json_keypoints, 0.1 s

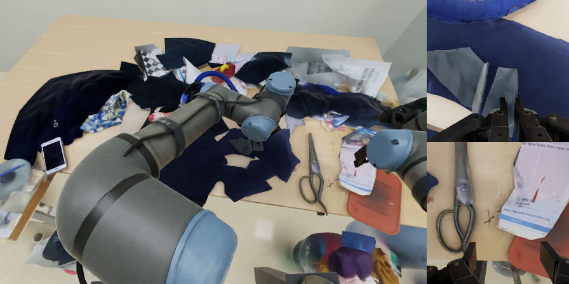R 373 -494 177, 0 0 -100, -13 -99 0, 68. L 535 -196 66, 0 -1 -100, 25 -97 0, 9. Camera 153 -4 760, 48 -1 -88, -3 -100 -1
{"right": {"points": [373.7, -493.8, 297.4, 379.1, -450.0, 177.4, 367.3, -537.6, 177.4]}, "left": {"points": [535.7, -195.6, 185.7, 539.0, -210.3, 65.8, 531.8, -182.3, 65.6]}}

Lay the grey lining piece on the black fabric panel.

{"right": {"points": [373.6, -493.8, 297.3, 378.9, -450.4, 177.3, 367.2, -537.3, 177.3]}, "left": {"points": [535.1, -229.0, 164.2, 537.2, -239.4, 44.3, 532.1, -220.0, 44.2]}}
